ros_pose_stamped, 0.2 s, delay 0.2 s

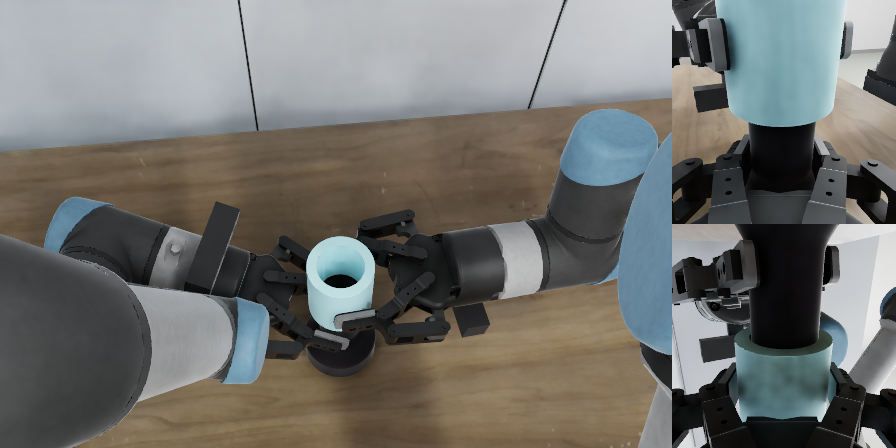R 437 21 147, -13 99 10, -99 -12 -1, 60. L 437 24 71, -33 -92 -22, -94 34 0, 41. Camera 114 57 828, 50 -5 -86, -10 -100 0
right_pose: {position: {x: 0.4369, y: 0.0208, z: 0.1470}, orientation: {x: -0.506, y: 0.440, z: 0.553, w: 0.495}}
right_gripper: {position: 0.0598}
left_pose: {position: {x: 0.4372, y: 0.0237, z: 0.0712}, orientation: {x: 0.451, y: -0.639, z: 0.358, w: 0.510}}
left_gripper: {position: 0.0408}

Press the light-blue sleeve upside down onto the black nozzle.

right_pose: {position: {x: 0.4362, y: 0.0207, z: 0.1301}, orientation: {x: -0.505, y: 0.440, z: 0.553, w: 0.494}}
right_gripper: {position: 0.0195}
left_pose: {position: {x: 0.4373, y: 0.0237, z: 0.0713}, orientation: {x: 0.452, y: -0.639, z: 0.358, w: 0.510}}
left_gripper: {position: 0.0004}
